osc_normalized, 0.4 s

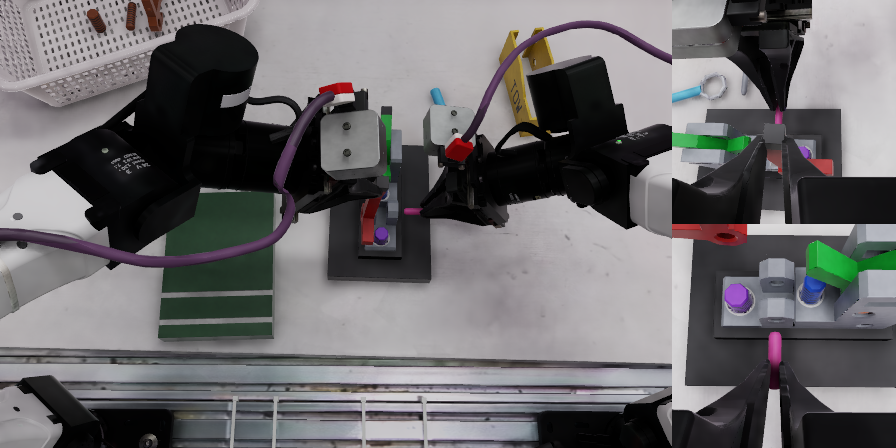R 254 -82 76, 3 85 -53, 100 -3 0, 7. L 232 -13 188, 8 -92 -38, -99 -2 -15, 12. Camera -3 17 690, 36 1 -93, 1 -100 -1

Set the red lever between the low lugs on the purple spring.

[0.000, 0.000, 0.000, 0.000, 0.000, 0.000, 1.00, 0.032, -0.018, -0.048, 0.001, -0.003, 0.023, 1.00]
